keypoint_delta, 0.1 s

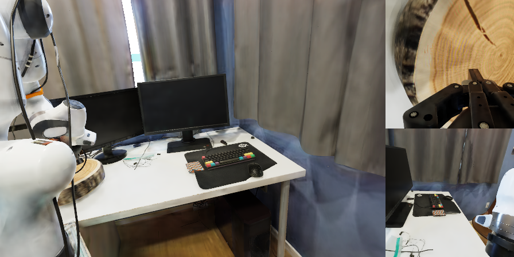R -608 393 778, -44 87 23, -77 -49 40, 1. Camera 533, -3 32 95, 100 9 0

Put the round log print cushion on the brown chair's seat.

R493545511494496502501501499
